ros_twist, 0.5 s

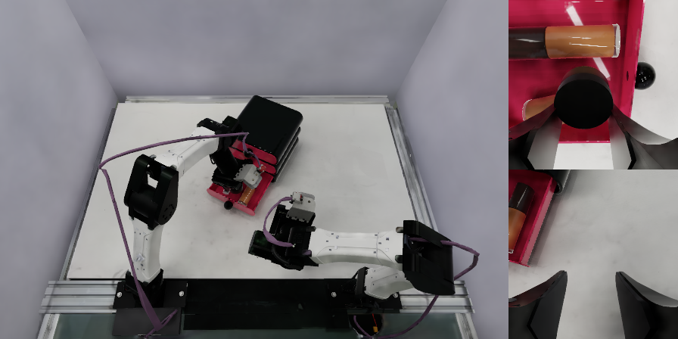R 194 -90 118, 88 -13 -46, -21 -97 -12, 46. L 334 83 74, -21 -35 -91, -88 48 1, 45. Camera -147 7 965, 51 0 -86, 0 -100 0

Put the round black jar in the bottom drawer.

right_twist: {linear: {x: 0.000, y: 0.000, z: 0.000}, angular: {x: 0.00, y: 0.00, z: 0.00}}
right_gripper: {position: 0.046}
left_twist: {linear: {x: 0.005, y: 0.010, z: -0.030}, angular: {x: 0.00, y: 0.02, z: 0.00}}
left_gripper: {position: 0.000}
